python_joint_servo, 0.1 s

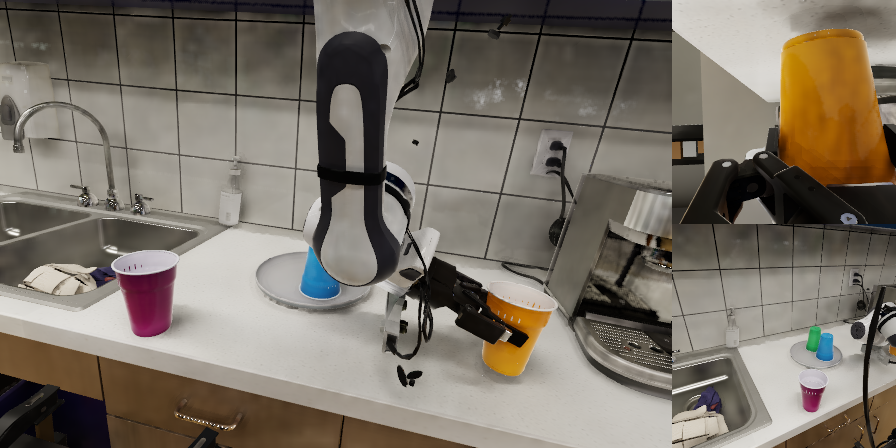R joints -43 38 13 -119 -115 114 152, 461 -468 213, 1 -94 -35, 100 1 0, 76. Camera -15 -265 476, 94 16 -29, 20 -98 9
arm.servo_j([-0.744, 0.663, 0.230, -2.082, -2.000, 1.997, 2.647])
arm.gripper.move(0.076)

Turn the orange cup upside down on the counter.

arm.servo_j([-0.735, 0.579, 0.237, -2.147, -1.968, 1.977, 2.633])
